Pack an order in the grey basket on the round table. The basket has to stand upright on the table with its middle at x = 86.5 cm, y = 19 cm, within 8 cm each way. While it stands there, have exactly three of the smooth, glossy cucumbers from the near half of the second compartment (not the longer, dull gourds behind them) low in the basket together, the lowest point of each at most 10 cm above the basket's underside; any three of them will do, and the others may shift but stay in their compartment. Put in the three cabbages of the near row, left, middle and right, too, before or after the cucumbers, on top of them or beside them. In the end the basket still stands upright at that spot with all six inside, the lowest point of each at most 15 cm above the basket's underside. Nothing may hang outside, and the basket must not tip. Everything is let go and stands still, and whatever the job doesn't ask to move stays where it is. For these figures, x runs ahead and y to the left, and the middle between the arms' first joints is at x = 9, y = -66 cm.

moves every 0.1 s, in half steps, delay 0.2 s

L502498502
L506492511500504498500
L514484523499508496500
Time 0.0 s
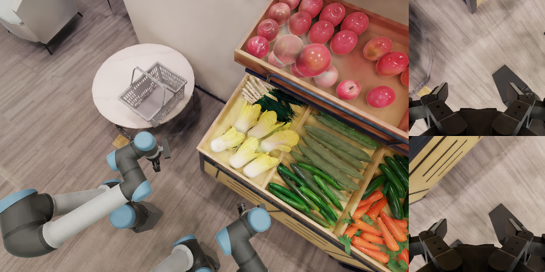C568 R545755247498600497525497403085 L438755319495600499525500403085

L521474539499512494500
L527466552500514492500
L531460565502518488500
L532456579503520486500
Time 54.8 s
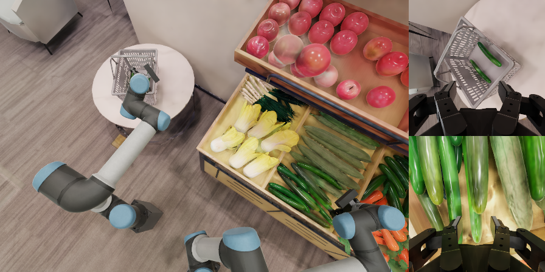C568 R654748262501599513580491559042 L413721424472572564552567448062

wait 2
R488508520
R466524553
R455530565
R468518541
R488502512
R498496500
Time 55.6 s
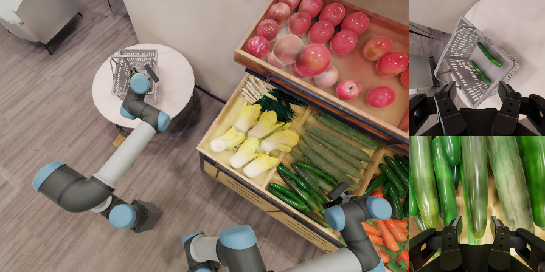C568 R648753271501599513580491560042 L413721424472572564552567448062

R498494500
R498494500
R498496500
hold
hold
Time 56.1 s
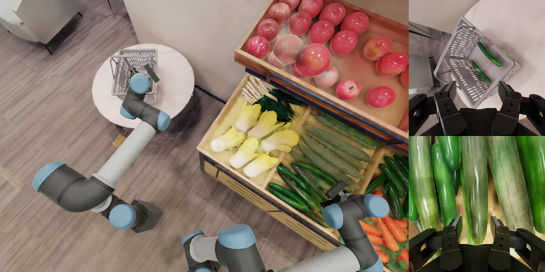C568 R648752271501599513580491559042 L413721424472572564552567448062

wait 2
R498500500500500502460
R498500500500500502460
R500500500500500500460
R502500500500500500472
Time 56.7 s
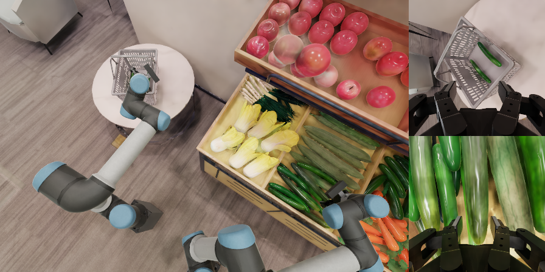C568 R648752270500599513580492559028 L413721424472572564552567448062

R500490500500500500476
R500478500500500500477
R494444499502500498477
R488412500503500496490
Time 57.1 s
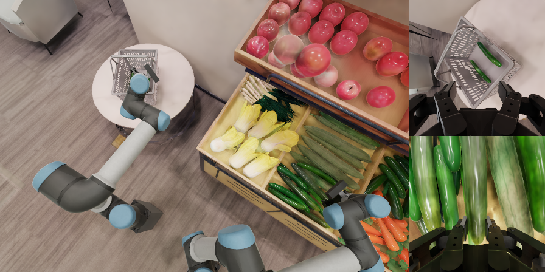C568 R648751270501599513580492559023 L413721424472572564552567448062

R473392501505498493490
R467396504506498489490
R453398510507498487490
R449400513507498485490
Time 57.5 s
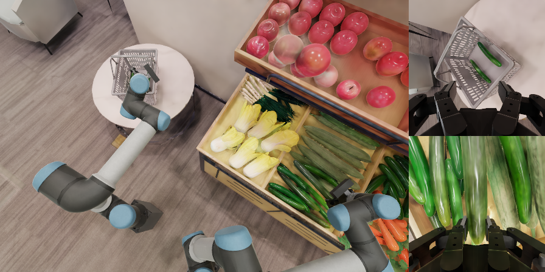C568 R644734271504599516579487560023 L413721424472572564552567448062

R443404514509498485490
R441406513509498483490
R436410516512498482490
R434412518512498482490
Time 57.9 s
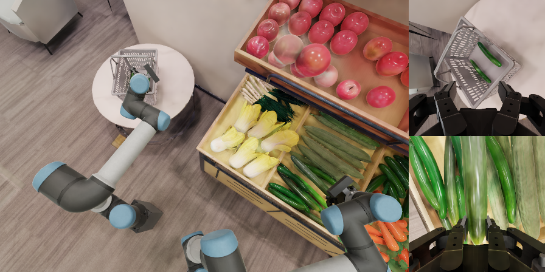C568 R634717273513597521577477560023 L413721424472572564552567448062

R457446512508500487490
R483478505
hold
hold
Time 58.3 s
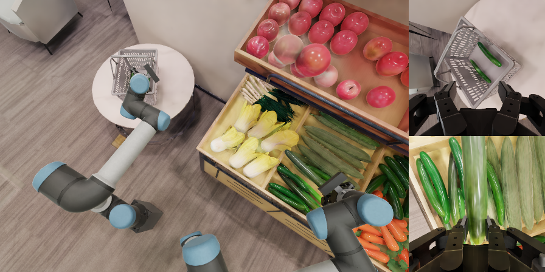C568 R626706275521594526574468558023 L413721424472572564552567448062

hold
L529500499498508500500
L604498499494524497500
L716494490491550492500
L822490463488574488500
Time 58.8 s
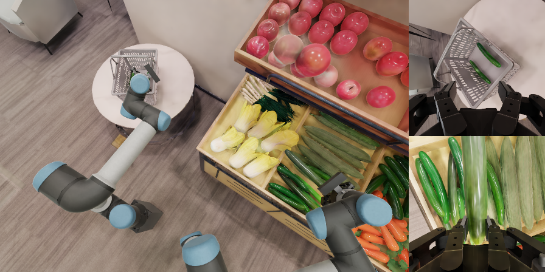C568 R626706275521594526574468558023 L419721424476573564550566444062

L736494467492556490500
L776490430490566490500
L841480373488584488500
L799484383490574490500
